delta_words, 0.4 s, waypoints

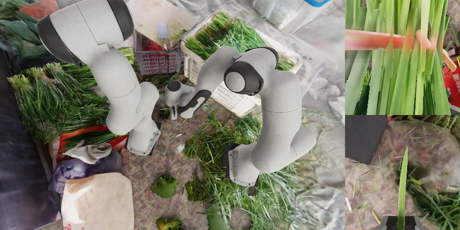R 1 1001 423, -5 100 -1, -15 0 99, 7. L -372 790 654, 1 100 -5, 15 -5 -99, 62. Camera 1160, 1 94 35, 100 -1 0

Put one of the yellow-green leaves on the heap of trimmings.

R right 86 up 26 near 85 tipaway 1 ccw 9 tipright 3 open 2 L right 123 up 90 away 23 tipaway 2 cw 4 close 5
